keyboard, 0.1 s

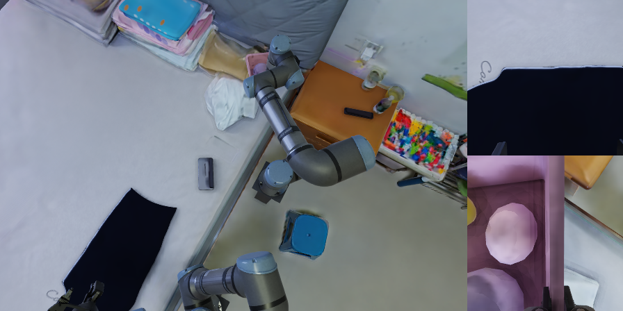R 178 1202 705, 1 100 8, 10 8 -99, 12. L -481 1017 -194, -43 87 23, 50 2 86, 88. Camera 1445, 0 96 27, 100 0 0

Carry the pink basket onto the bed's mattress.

R> a37 f3 s2 q7 x12
